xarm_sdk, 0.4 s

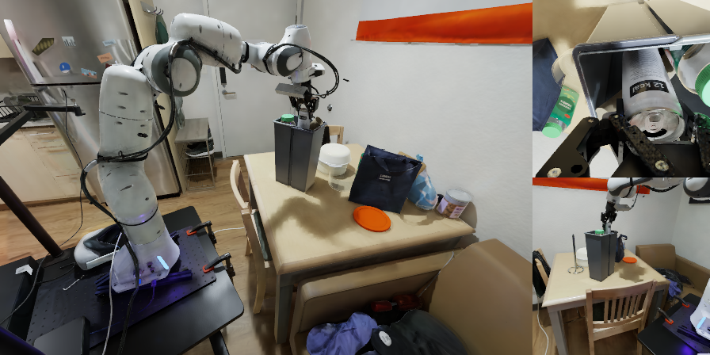R 737 87 394, 30 7 -95, -23 97 0, 57. Camera 68 -614 693, 45 70 -56, 84 -55 0
arm.set_servo_cartesian([736.8, 86.7, 393.7, -179.9, 18.2, -166.5])
arm.set_gripper_position(548)

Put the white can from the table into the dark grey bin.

arm.set_servo_cartesian([728.8, 86.3, 393.5, -180.1, 18.1, -165.6])
